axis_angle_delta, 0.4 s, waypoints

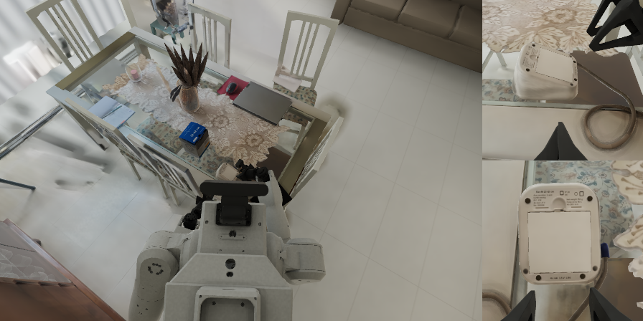R 510 -9 112, 34 61 -71, 87 -49 0, 38. L 370 125 147, 82 -42 -38, -45 -89 0, 0. Camera -101 -11 1387, 48 0 -88, 3 -100 2

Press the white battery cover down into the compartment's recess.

done
